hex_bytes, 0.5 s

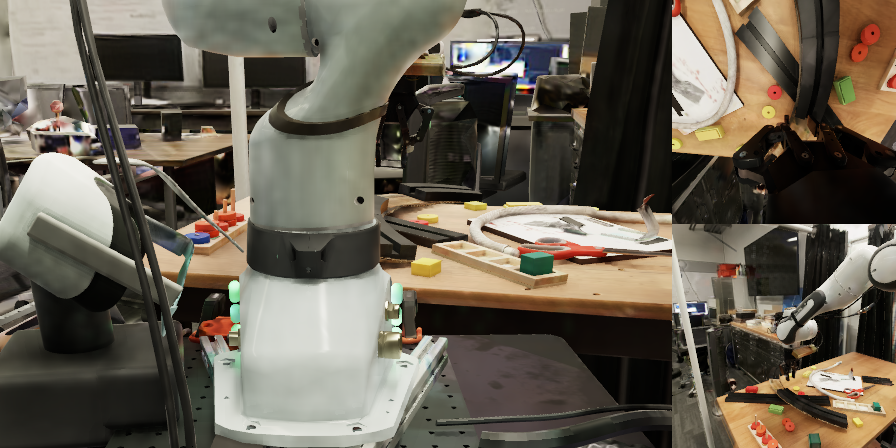R 91 167 1365, -1 100 2, -100 -1 10, 33. Camera 274, 0 20 98, 100 0 0

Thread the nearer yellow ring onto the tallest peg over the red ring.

7305EBA818237FDB42474
